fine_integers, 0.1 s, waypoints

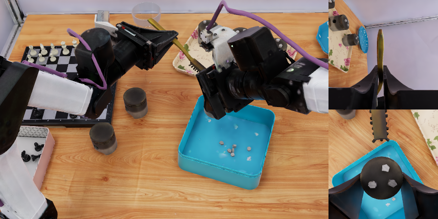R 288 -42 135, 58 49 -65, 65 -76 0, 56. L 401 63 210, 82 -57 0, -9 -13 99, 7. Camera -245 9 765, 62 8 -78, 6 -100 -5
28780,-4232,13513,-24531,-9045,-11384,5591,40116,6345,21044,15071,6486,8727,684

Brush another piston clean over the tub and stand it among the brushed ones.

28778,-4066,13493,-24537,-8782,-11633,4013,39830,5978,21239,15006,6400,8679,0
